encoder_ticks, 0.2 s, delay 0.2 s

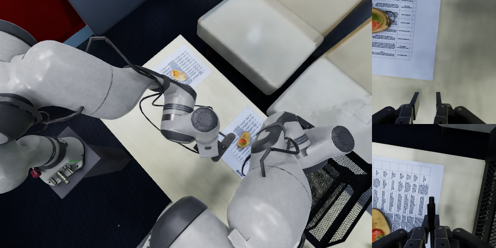R joints 21 38 -30 -105 27 135 -30, 634 -372 55, 0 0 -100, 10 -99 0, 11. L joints -15 35 -28 -115 22 152 31, 459 -130 48, 3 -15 -99, -100 -4 -2, 29. Camera 340 -113 852, 14 12 -98, 67 -75 0
2287,2485,1710,850,2357,3589,1706,11,1880,2444,1734,738,2294,3776,2403,29

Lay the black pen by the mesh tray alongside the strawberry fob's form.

2345,2474,1710,831,2358,3601,1781,0,1909,2360,1752,613,2268,3824,2328,28
